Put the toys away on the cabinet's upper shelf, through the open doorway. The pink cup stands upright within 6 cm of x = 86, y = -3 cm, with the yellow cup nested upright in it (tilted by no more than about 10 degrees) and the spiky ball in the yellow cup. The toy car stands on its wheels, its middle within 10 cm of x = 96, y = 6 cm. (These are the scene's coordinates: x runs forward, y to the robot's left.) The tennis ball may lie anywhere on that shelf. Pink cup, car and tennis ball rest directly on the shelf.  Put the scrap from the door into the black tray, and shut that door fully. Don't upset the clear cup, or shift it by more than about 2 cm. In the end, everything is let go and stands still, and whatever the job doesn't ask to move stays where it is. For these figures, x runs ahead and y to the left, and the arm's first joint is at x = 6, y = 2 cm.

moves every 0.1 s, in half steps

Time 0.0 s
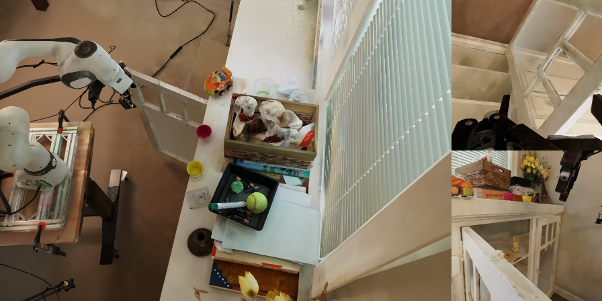C563 R406789458520597516491486599088e284698406

R509506518501516504460
R518510537499532508460
R528514554500546513460
R539516561498552514464
R544516562498554517473
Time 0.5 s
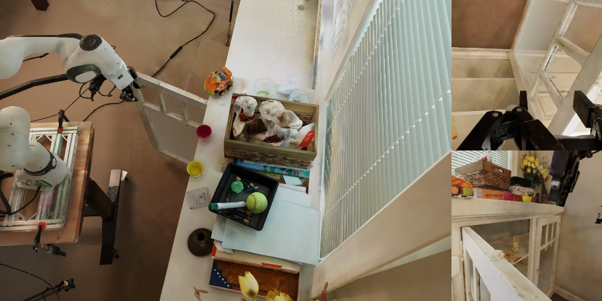C563 R407791466518597513513485598051e289697409

R548516559496556518483
R546514558497556520493
R546512558497556520500
R545512559497556520500
R545512559496556518500
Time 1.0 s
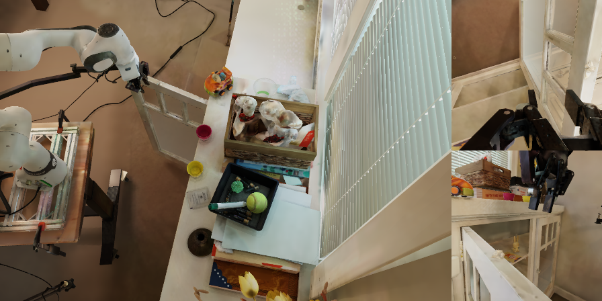C563 R412795477512599508546488588038e305697414

R544518562496558518500
R543522563496558518500
R542528561496556518500
R538530557496550515500
R535528549497542512500
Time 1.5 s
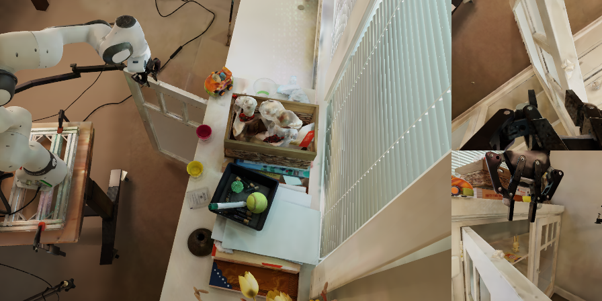C563 R418800488505600504573493568038e322700416

R527524542496534511500
R521518534494528509500
R516514528495522506500
R514510522495518506500
R510508517495516504500
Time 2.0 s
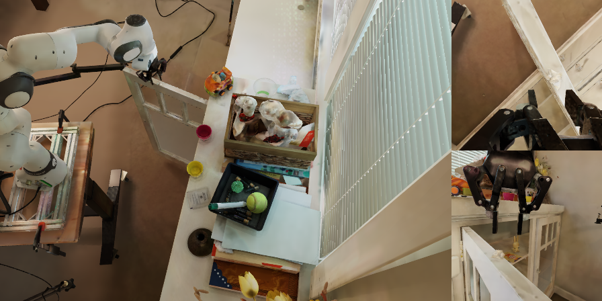C563 R420805493502600504582497557038e331703418

R511506514495516504500
R511506514495514504500
R510506513495514504500
R509502508494510502500
R510500503494508502500
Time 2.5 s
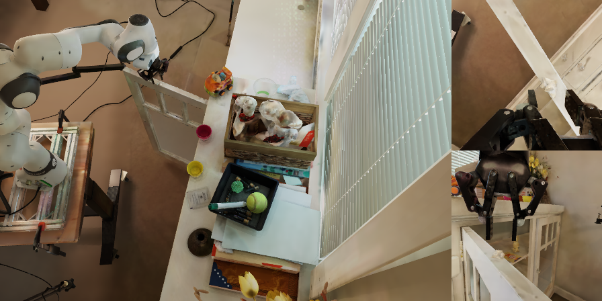C563 R421807496500600503586498551038e334705419

R508496501494506502500
R509494498494504502500
R508494497494504502500
R508494497496504501500
R506496498
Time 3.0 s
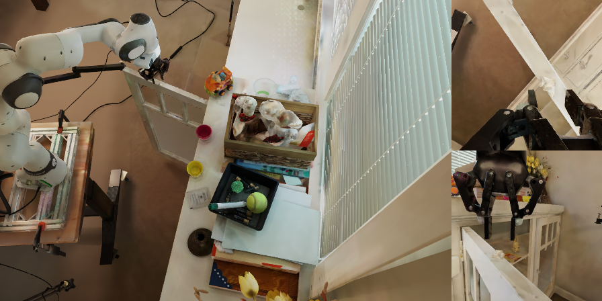C563 R421807496500600502587499549038e335705419

R504498499
hold
hold
hold
R498506501
R498510501
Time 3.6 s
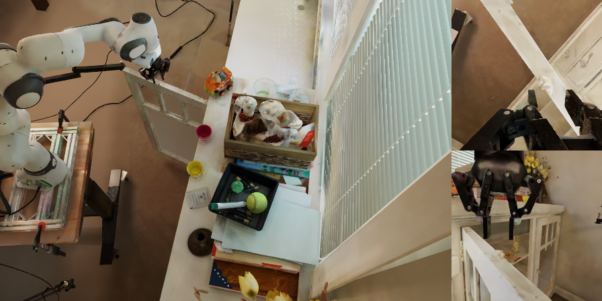C563 R422807496500600501587500548038e336706420

R497516502
R498520504
R498522504
R501522504
R502520506
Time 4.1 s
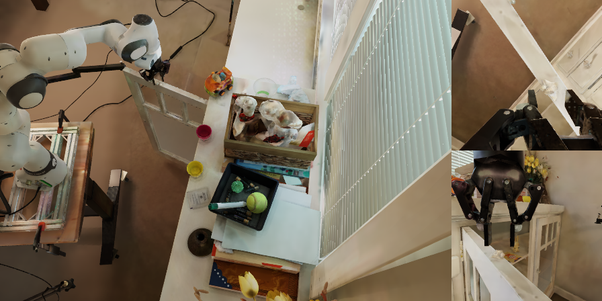C563 R421810496498600500587502549038e338707420

R504520505
R504520505
R504522505
R502520503
R502520503
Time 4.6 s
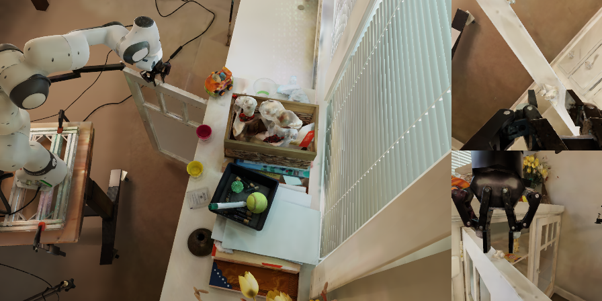C563 R421813497498600500587502548038e339708421

R501520502
R501520502
R498522501
R498522501
R500500500500500500500
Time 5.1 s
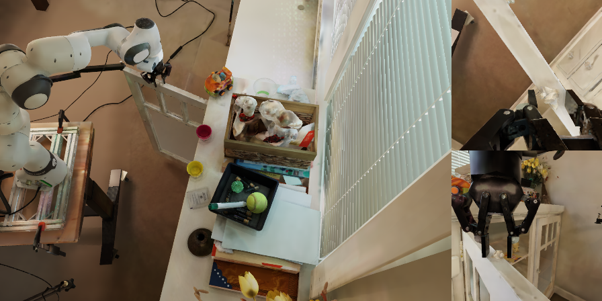C563 R422814497498600500587502548038e340708421

R500500500
hold
hold
hold
hold
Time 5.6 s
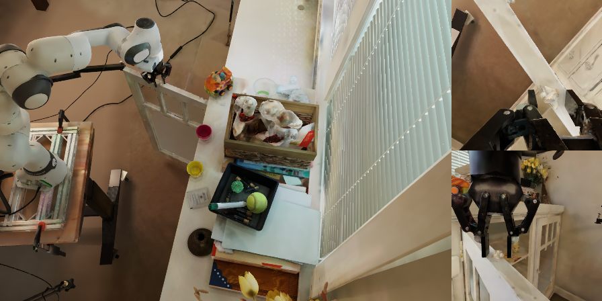C563 R422814497498600500587502548038e340708421

R500498500500500500461
R500498500500500500461
R498496501500500500465
R497496500500500500475
R497498500500500500480
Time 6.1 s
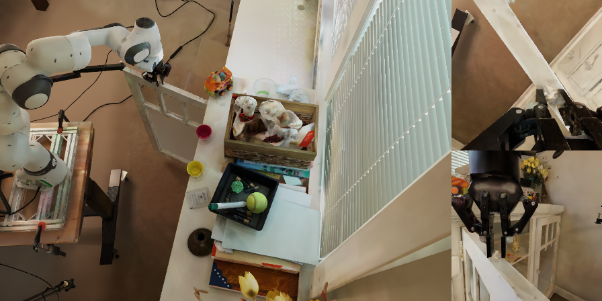C563 R422814497498600500587502548020e340708421

R499496498500500500480
R499496498500500500480
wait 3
R499460498
R500424497
R509384478500494497490
R511358462500488497490
R522362430499476496490
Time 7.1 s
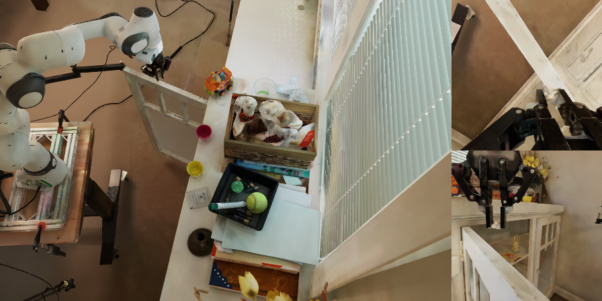C563 R425799494500600497587501550020e336706420

R532376403499468496490
R543396385496462495490
R545410378496460495490
R547416379496458495490
R545418381496456495490
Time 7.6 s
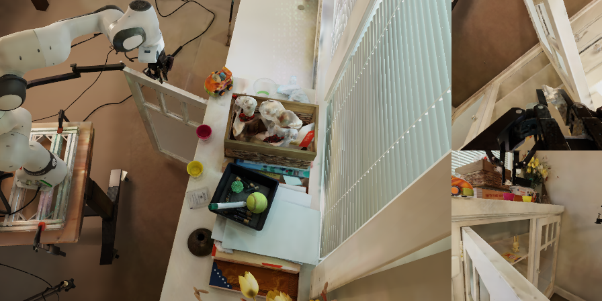C563 R435779473506600493574500567020e328702415

R545416381496456495490
R548416381495456494490
R543426395495460494490
R538438408495466494490
R535450421496468495490
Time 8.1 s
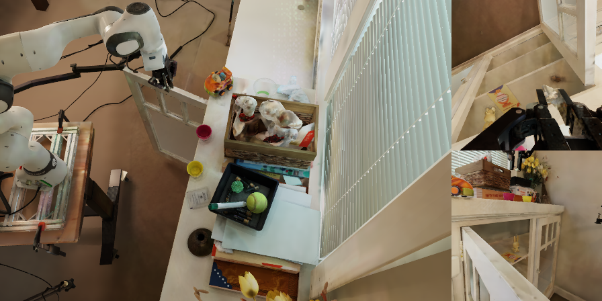C563 R444764451513599492559499581020e325700412

R525466443496476498490
R526468442495478496490
R531466439495478494490
R537462427494476492490
R533468435495480494490
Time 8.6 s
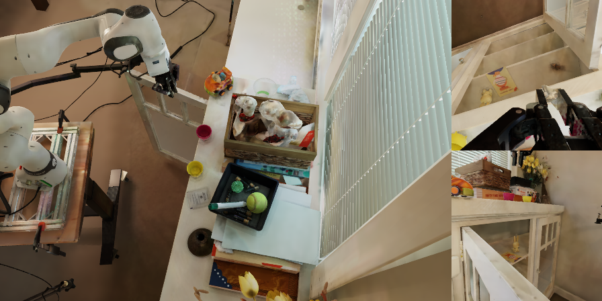C563 R450757440516598491550499587020e325700410

R538468434494480492490
R542468430493480490490
R549466425492478489490
R544472439494480489490
R550474437496482488490
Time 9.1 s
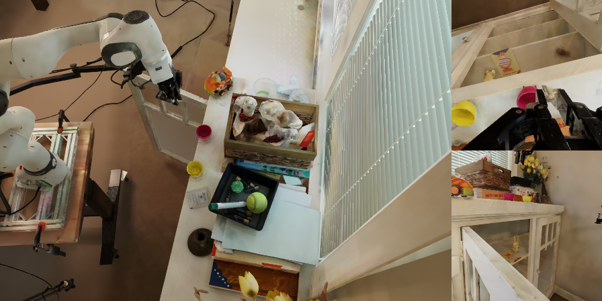C563 R456751428521597490543500590020e325700408

R555476433496482488490
R561474428495482486490
R555480441494484489490
R558482438493484488490
R564482436495484486490
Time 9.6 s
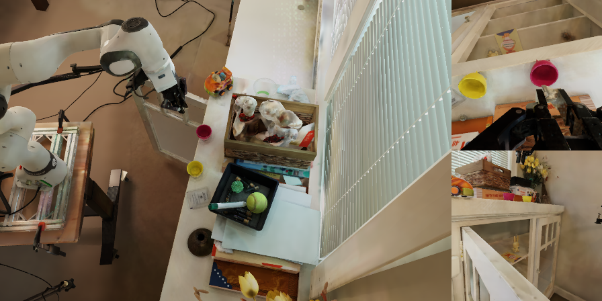C563 R463746416527596489538500593020e326700406

R570480427494484485490
R563484437495486486490
R566484435495486486490
R568484434494486485490
R574482426494486485490
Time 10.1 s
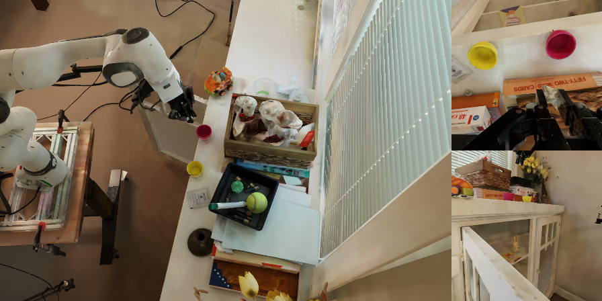C563 R471742404534593488534500594020e330702404

R563486437495488486490
R566488435494488485490
R569488432494488485490
R576486425492488483490
R566490438494490485490
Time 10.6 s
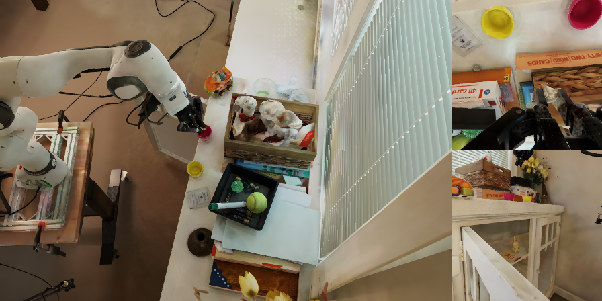C563 R480739391542590487531500595020e334704401

R568490434494492485490
R571490431495492484490
R578486424494490482490
R568488434494490485490
R569490432495490484490
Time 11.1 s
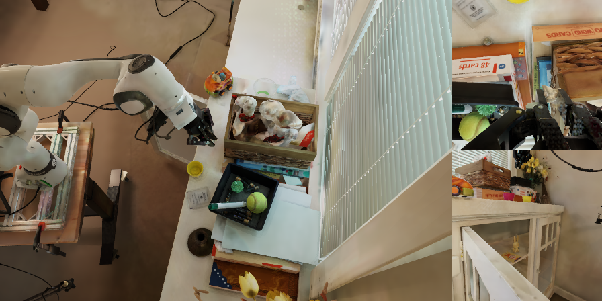C563 R489738380548586485530500595020e339706399

R572488430495492484490
R578486424495492481490
R567488436495492484490
R570488434497490482490
R572488433497490482490
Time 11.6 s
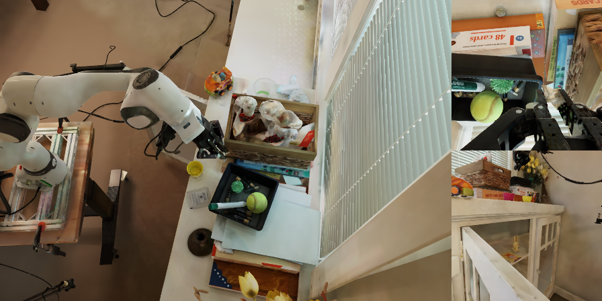C563 R499736368555582483530500596020e346711395

R578486424497490480490
R568488434497490482490
R572504436498492484490
R574516436498492484490
R579526435497490482490
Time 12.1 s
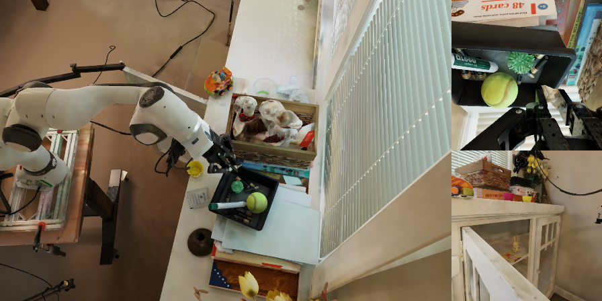C563 R508736357561577482528500596020e354718391

R568524444498492484490
R557532456498492487490
R547532469499492488490
R539530478500492490490
R531528481498494491490
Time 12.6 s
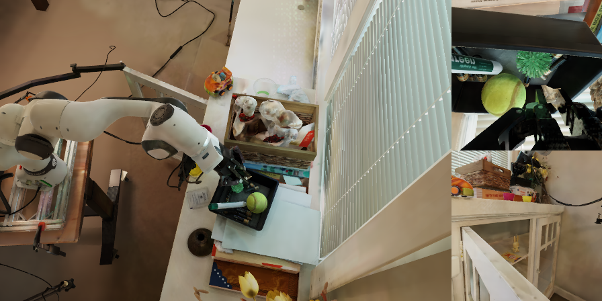C563 R516744352564575482527500596020e360724388

R525522481500494493490
R523518480500494493490
R520514480500494493490
R520512480500494493490
R518512481500494493490
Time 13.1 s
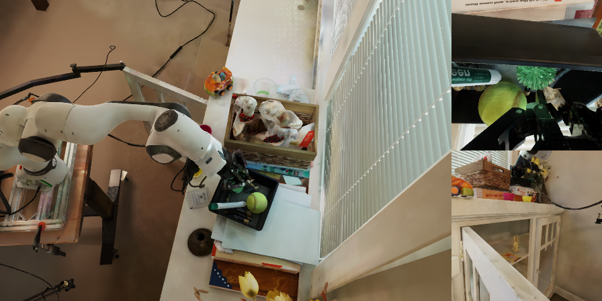C563 R518748351564575483527499596020e361726387

R518514481498494491490
R517510482498494491490
R515506484498494494490
R511502484498494494490
R509498486498496494490
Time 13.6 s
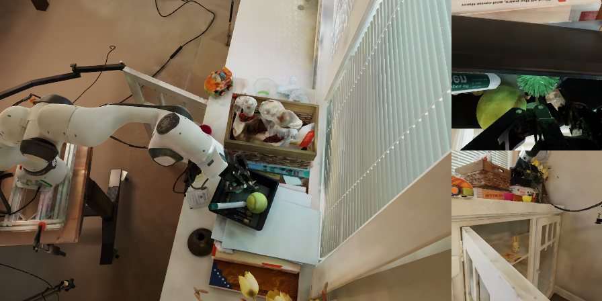C563 R519750350565574483527499596020e362727387

R509496486498496494490
R509498486498496494490
R508500487499496496490
R506502491
R502502496
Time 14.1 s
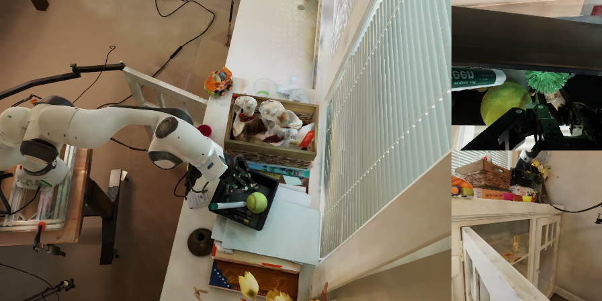C563 R520750348567573483525500597020e362728386

hold
R501498504
R501498504
R501498504
R501498504
R500498503
hold
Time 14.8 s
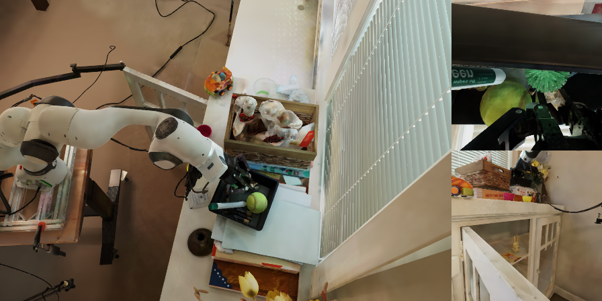C563 R520750348567572483525499597020e362728386

hold
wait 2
R498502501501500502516
R498502501501500502516
R498500501501500502516
R497500500501500502508
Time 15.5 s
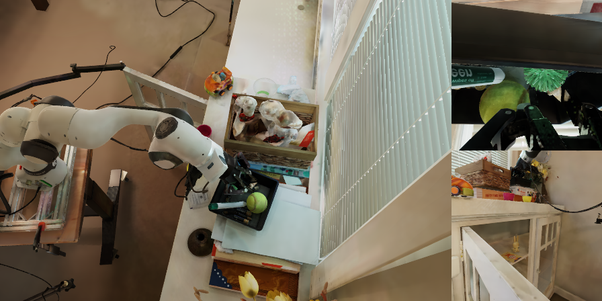C563 R520750349567572483525499597036e362728386

R488478501
R480456503
R473444491496510495500
R465440481494518489500
R467462467493526488500
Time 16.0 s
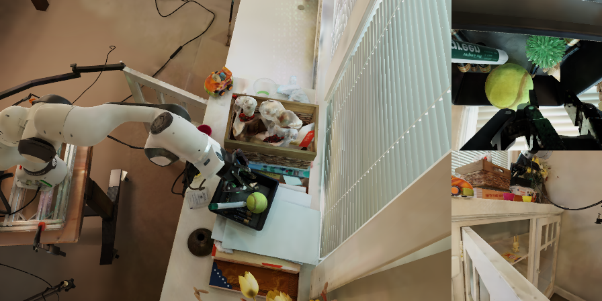C563 R519743348569571483526498597036e361727386

R471486462492530486500
R476506465493530488500
R479514476493522490500
R478512481494520492500
R478506481494518492500
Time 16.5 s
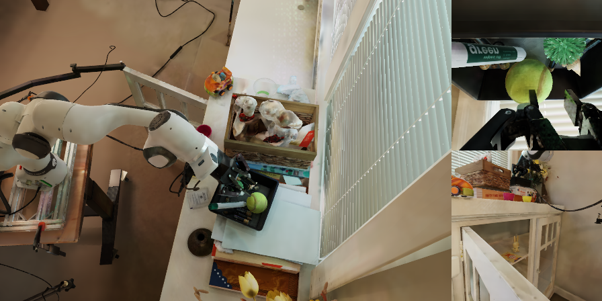C563 R518742342570565471539499592036e359724388

R477502480496520491500
R477502480496520491500
R477502480494520489500
R478502484496516491500
R477500490498512494500
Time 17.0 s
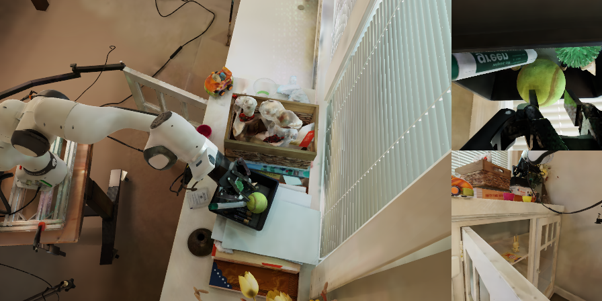C563 R518743339570561463547499588036e359723389

R478498494498508497500
R478496497498506497500
R479496499498504497500
R479496499
R480504500
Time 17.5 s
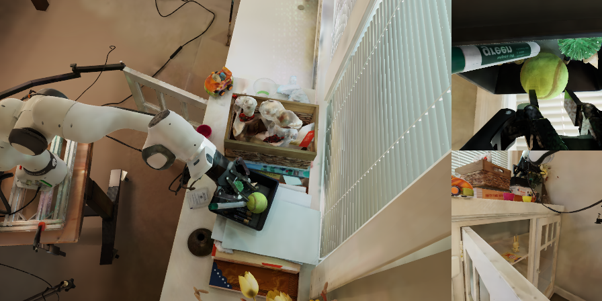C563 R517740338571559461548499588036e358722390

R483516500
R490524503
R497526502
R501518502
R504508499
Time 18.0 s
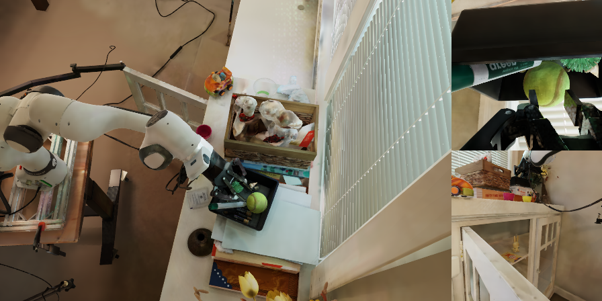C563 R514743339570560461549499587036e356719391

R504500499
R504496499
R504496499
R503496498
R503496498
R503496498
R503496498
R503496498
R503498498
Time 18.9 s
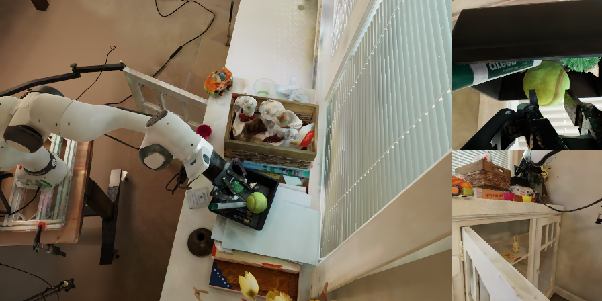C563 R515743339570560461549499587036e356719391

hold
R503502498
R503502498
R503504498
R503504498
R508506497500500500540
R511510494500500500540
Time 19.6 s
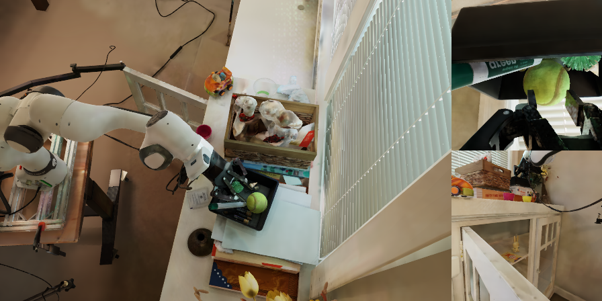C563 R515743338570559461549499587044e356720390

R515512494500500500540
R518512491500500500534
R518512491500500500525
R517510490500500500516
R517510490501500502507
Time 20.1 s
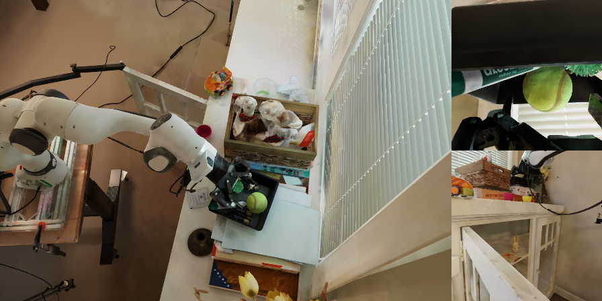C563 R517745337570559461549499587083e358722390

R517510490
R518510491
R520510493
R520512493
R518512494
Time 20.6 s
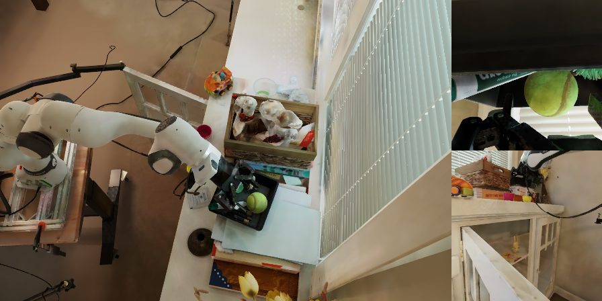C563 R520746336570559460550500587083e361726389

R518512494
R518512494
R519512495
R519512495
R519512495
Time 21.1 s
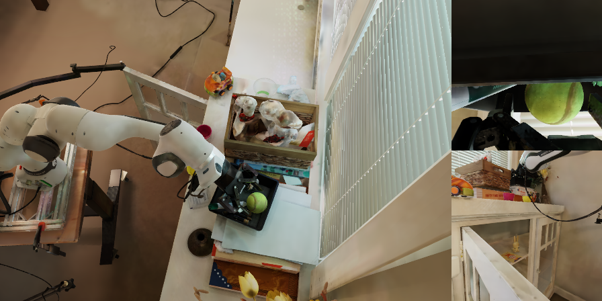C563 R523749334570559459551500586083e365730388

R518512497
R516514498
R514516499
R513518500
R512518499
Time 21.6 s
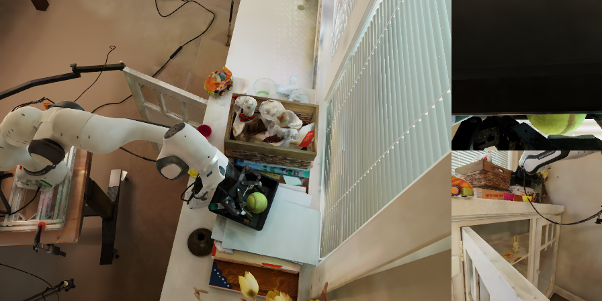C563 R525751333570559459551500586083e367734387

R510518500
R507512500
R506506501
R502502503
R502500503
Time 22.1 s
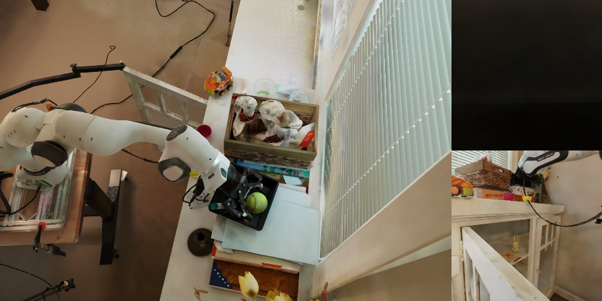C563 R526753332570559459551500586083e368736387

R501502504
R501502504
R501504504
hold
hold
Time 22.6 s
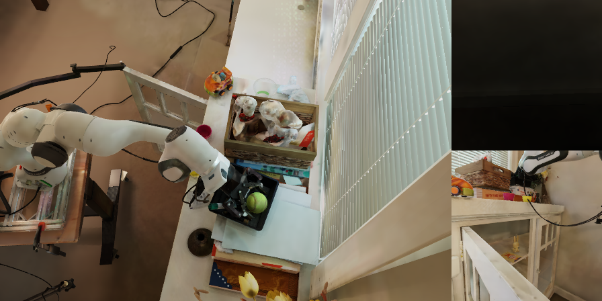C563 R526753333570560461549499587083e368736386

R501500502500500500460
R500500500500500500460
R500498500500500500460
R500498500500500500460
R500498500500500500460
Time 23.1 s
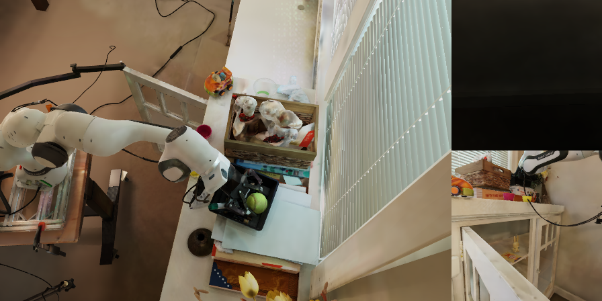C563 R526753333570560461549499587062e368736386

R500500500499500498460
R500500500499500498460
hold
R494462502498500494490
R490426503497500490490
R468390514496498488490
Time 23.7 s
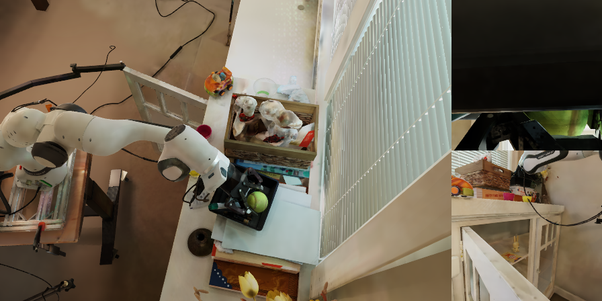C563 R526749333572558461549499587062e367735386

R444368525496494488490
R422394539498488497490
R401432552502484506490
R390468561504480512490
R405492550504484512490
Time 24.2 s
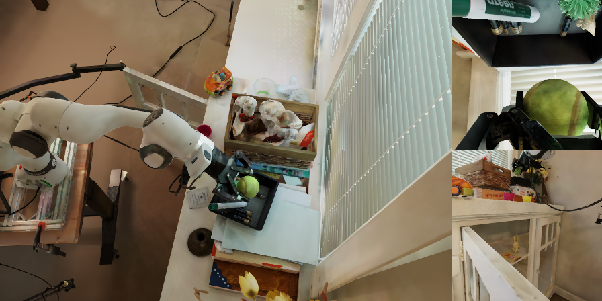C563 R517731338576556466542498591062e357722388

R401508552504484512490
R398516555502482513490
R390518561502480513490
R405514550503486510490
R399522549503488510490
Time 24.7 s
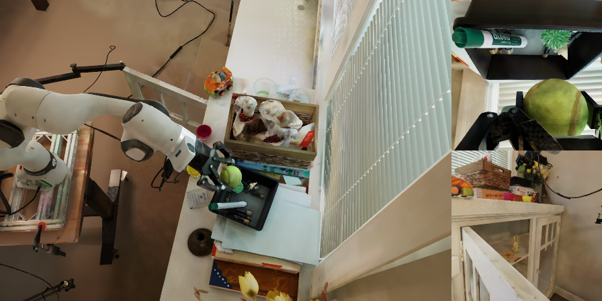C563 R505731346575562475533499594062e344710391

R396532551503488510490
R391542555503488510490
R407536546500490507490
R405542544500492507490
R405550544500494507490
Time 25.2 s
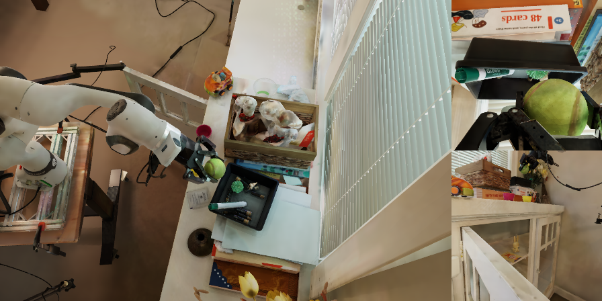C563 R493736355572567481526499597062e333704395

R402558547500494507490
R415548537
R414552535500498503490
R412556536500498503490
R407566540501498504490
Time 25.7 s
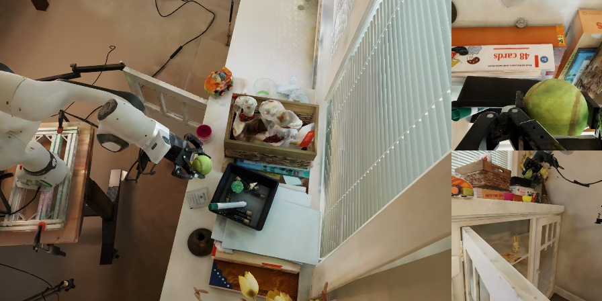C563 R483746361570570484523499597062e324700398

R420554533
R419554536500498503490
R418556537500498503490
R413564541501498504490
R424552535
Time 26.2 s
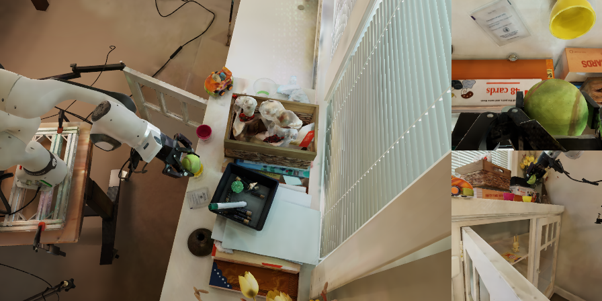C563 R473757368567572486521500598062e317698401

R423554538500498503490
R423558538501498502490
R419568542501498502490
R428556534
R431560535501498502490
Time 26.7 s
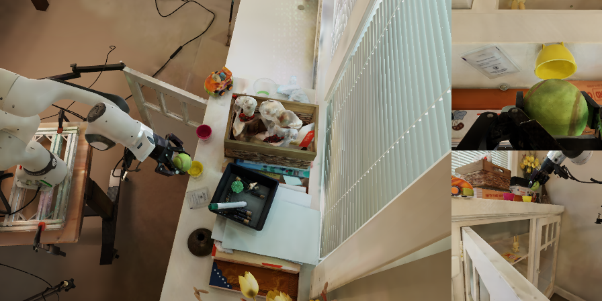C563 R465767373566574487519500598062e312697404

R432562536501498502490
R432572539502498503490
R440558533
R444564532501498502490
R449568531503498500490
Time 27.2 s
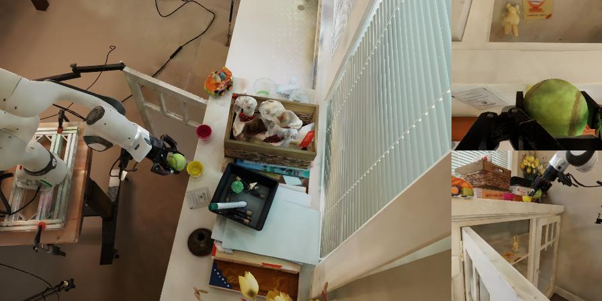C563 R459779379563577490517499599062e310697405

R449578536
R457564530503498500490
R465572529
R473578528504498499490
R479590529
